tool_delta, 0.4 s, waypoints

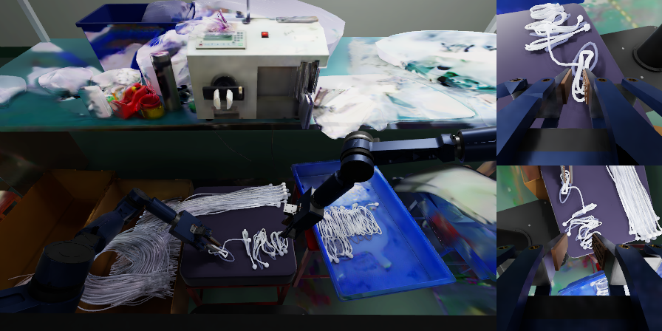R 113 663 357, -33 94 10, 26 -1 97, 35. L -123 841 379, 67 72 -18, -26 0 -97, 16. Base. Camera 651, 0 73 69, 100 0 0

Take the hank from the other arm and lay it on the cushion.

R500500500501500500501 L497500506500500500484 B500500500
